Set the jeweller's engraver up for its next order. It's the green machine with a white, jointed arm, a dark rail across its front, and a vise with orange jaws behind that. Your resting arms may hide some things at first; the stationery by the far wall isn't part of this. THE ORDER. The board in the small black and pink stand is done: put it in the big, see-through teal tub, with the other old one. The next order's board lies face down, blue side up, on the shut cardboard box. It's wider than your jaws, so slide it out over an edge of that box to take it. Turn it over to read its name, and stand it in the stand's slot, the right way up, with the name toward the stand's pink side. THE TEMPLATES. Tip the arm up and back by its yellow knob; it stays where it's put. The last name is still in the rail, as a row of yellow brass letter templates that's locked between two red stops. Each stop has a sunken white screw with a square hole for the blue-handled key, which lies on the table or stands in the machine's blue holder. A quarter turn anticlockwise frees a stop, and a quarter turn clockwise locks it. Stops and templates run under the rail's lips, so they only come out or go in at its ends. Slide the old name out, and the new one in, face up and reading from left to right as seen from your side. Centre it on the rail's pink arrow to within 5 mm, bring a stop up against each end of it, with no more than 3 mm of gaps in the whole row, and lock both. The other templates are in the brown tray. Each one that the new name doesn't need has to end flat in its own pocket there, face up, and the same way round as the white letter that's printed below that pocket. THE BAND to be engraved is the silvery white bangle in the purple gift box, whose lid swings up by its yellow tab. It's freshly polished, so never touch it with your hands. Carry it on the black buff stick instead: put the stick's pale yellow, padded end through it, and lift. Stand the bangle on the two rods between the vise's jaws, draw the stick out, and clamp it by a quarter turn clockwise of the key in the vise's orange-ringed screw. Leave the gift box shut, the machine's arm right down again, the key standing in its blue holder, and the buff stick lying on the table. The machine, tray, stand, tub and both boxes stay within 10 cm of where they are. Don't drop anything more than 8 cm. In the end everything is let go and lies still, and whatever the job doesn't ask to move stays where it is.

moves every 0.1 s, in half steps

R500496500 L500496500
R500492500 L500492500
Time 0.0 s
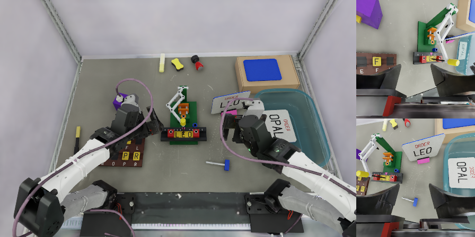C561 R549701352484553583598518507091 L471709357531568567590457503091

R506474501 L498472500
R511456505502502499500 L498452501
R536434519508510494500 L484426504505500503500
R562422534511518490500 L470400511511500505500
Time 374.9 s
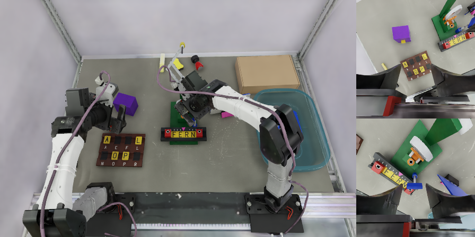C561 R513716371472591530574500568072 L439691358529571564591500459091

hold
hold
hold
hold
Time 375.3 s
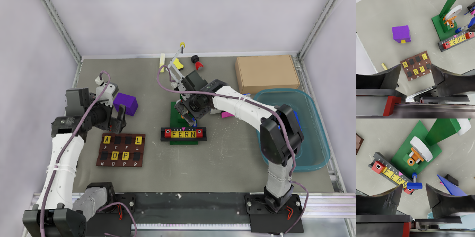C561 R513715371472591530573500568072 L439691358529571564591500459091

R500502500500500500460
R500502500500500500460
R500502500500500500470
R500500500500500500490
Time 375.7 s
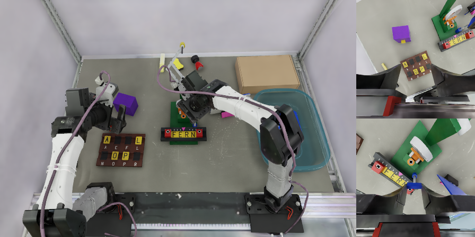C561 R513715371472591530573500568043 L439691358529571564591500459091

R500500500500502500490
R500500500500500500490
R500498500
R500494500
R500482498
R500470498
R500454498
R500436498
R500420498500502500490
R500412498
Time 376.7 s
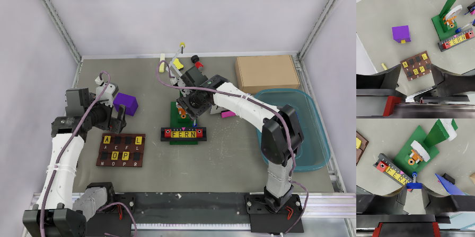C561 R512709371471591530573500568043 L439691358529571564591500459091

R487422509498512500490
R477436517496520499490
R462464528493530496490
R453500531486536490490
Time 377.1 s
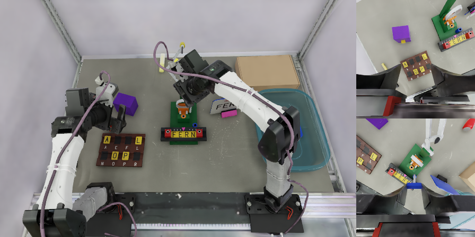C561 R508693377469587538578501563043 L439691358529571564591500459091

R455528524481534487490
R463534515481534485490
R483536502485526488490
R495532495488520489490
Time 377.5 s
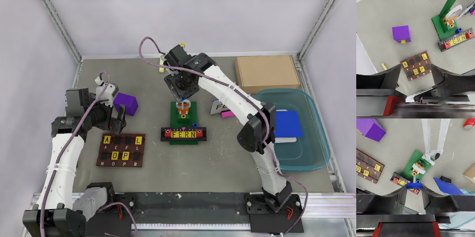C561 R501695382476590537585502553043 L439691358529571564591500459091

R503536488490512491490
R502540492492508492490
R500544494494506492490
R497546495494504492490
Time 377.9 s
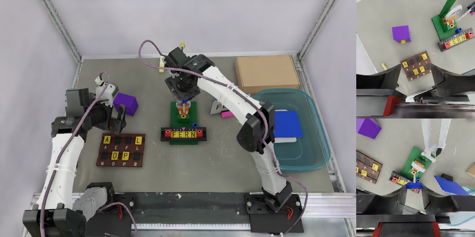C561 R502699381479592534586501550043 L439691358529571564591500459091

R494534500497504495490
R491522504
R491520504
R492520500
